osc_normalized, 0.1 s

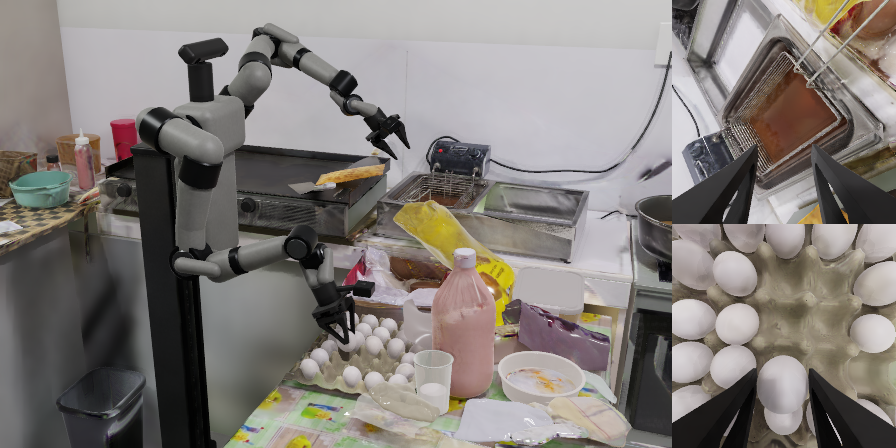R 427 -188 77, 45 0 -89, 3 -100 1, 42. L 396 367 367, 60 16 -78, -59 -56 -58, 45. Camera 898 -1602 888, -31 89 -34, 94 33 0

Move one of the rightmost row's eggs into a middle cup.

[0.006, 0.003, -0.035, 0.002, 0.025, 0.000, 0.15, 0.000, 0.000, 0.000, 0.000, 0.000, 0.000, 0.00]
